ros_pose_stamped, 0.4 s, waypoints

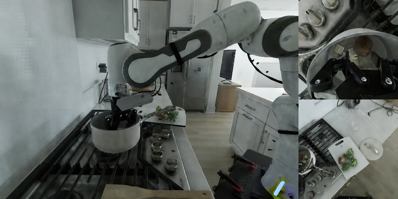R 509 448 99, 0 0 -100, 2 100 0, 56. Camera 51 754 421, 67 -68 -30, -70 -71 2
pose: {position: {x: 0.5093, y: 0.4476, z: 0.0986}, orientation: {x: -0.009, y: -1.000, z: -0.001, w: 0.001}}
gripper: {position: 0.0560}

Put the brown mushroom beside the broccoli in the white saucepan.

pose: {position: {x: 0.5131, y: 0.4340, z: 0.2020}, orientation: {x: -0.008, y: -1.000, z: 0.000, w: -0.002}}
